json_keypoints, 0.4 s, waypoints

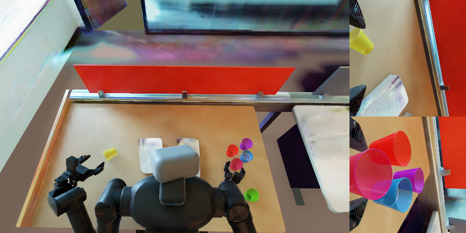R 292 -438 50, 82 -44 -38, -47 -88 0, 78. L 262 438 252, 74 -33 -58, -39 -92 2, 92. Camera -81 -2 1327, 51 -1 -86, 0 -100 1
{"right": {"points": [194.4, -385.6, 95.3, 315.4, -394.7, 49.7, 269.3, -481.1, 49.7]}, "left": {"points": [173.1, 478.0, 321.6, 240.1, 386.8, 252.8, 284.4, 490.1, 250.9]}}

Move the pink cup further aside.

{"right": {"points": [194.2, -385.4, 94.9, 312.6, -399.9, 50.1, 272.2, -475.6, 50.0]}, "left": {"points": [173.8, 478.0, 321.9, 241.0, 386.7, 253.3, 285.3, 490.0, 251.3]}}
